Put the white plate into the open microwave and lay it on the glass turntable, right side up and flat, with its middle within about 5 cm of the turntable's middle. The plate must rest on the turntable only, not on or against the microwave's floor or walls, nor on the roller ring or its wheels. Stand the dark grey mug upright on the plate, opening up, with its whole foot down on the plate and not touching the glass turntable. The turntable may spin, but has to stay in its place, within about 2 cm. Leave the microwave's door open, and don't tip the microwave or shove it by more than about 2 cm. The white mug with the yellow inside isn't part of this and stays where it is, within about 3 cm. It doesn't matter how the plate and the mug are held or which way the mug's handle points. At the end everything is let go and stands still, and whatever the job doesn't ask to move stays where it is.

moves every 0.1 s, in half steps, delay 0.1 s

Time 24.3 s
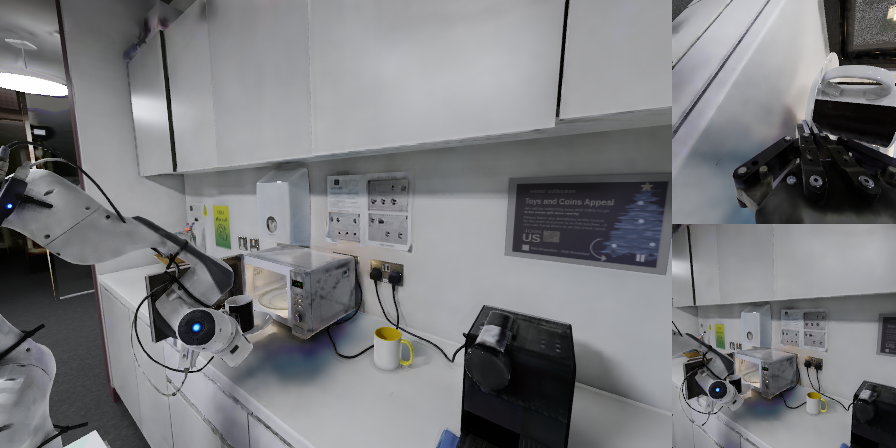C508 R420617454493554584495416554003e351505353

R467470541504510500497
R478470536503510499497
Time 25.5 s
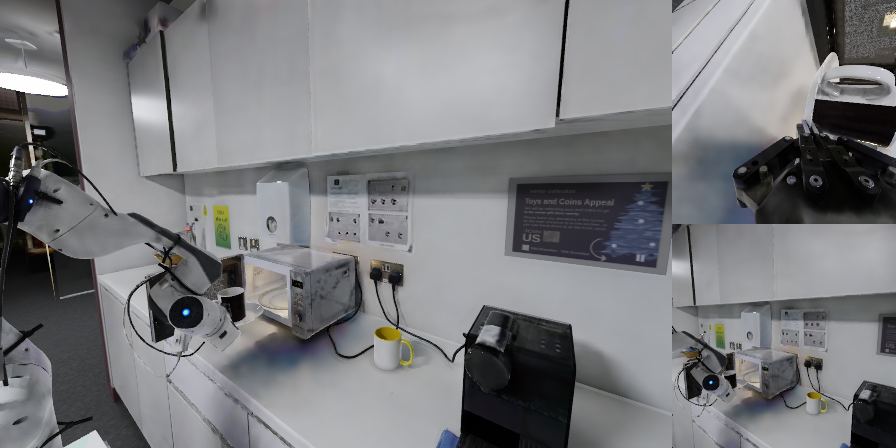C508 R410616468493554584495416554003e350506354

R507480507503508502497
R508480505503510502497
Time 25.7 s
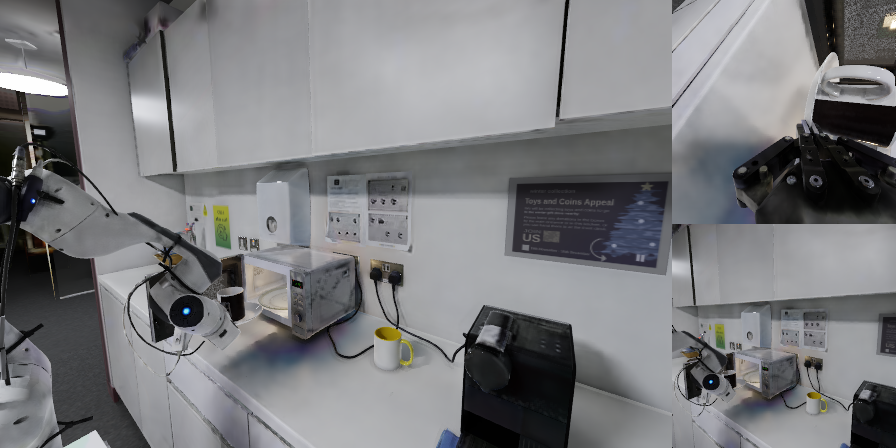C508 R409616468493554584495416554003e350505355

R510480504504510500497
R510480504504510500497
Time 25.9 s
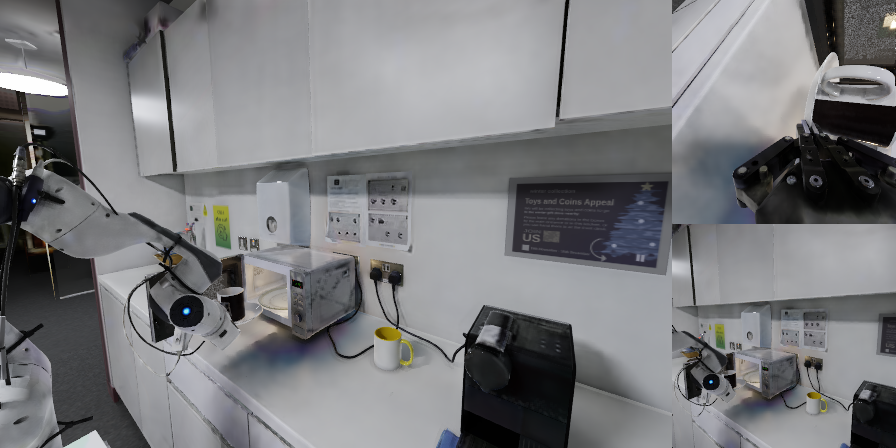C508 R409616468493554584496416554003e350505355

R506482501503506499497
R502484501
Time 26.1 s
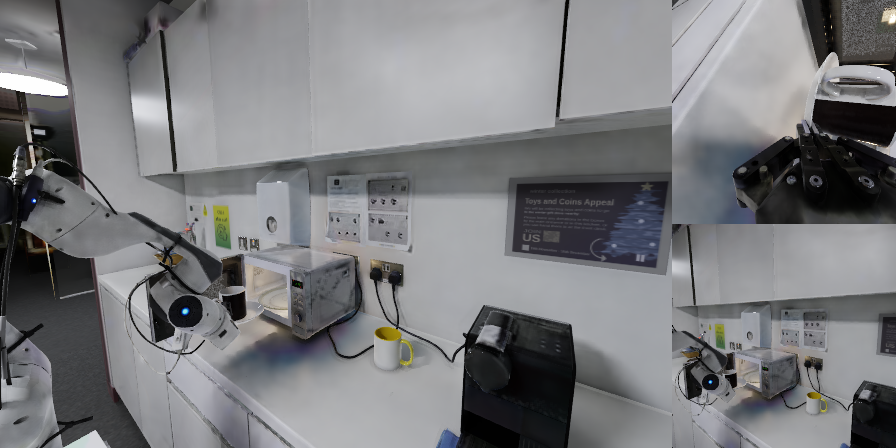C508 R410615469495553584497415553003e350505355

R499488497
R499490497
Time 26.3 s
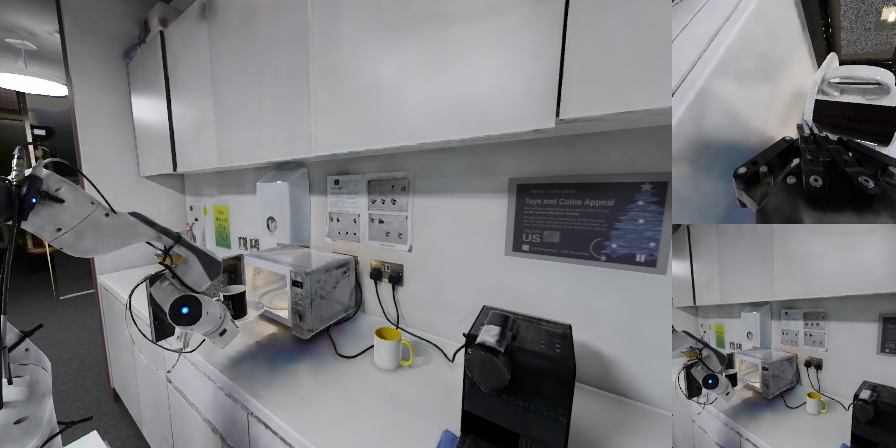C508 R410614469496553585497415553003e350506355

R498494496
R499498494
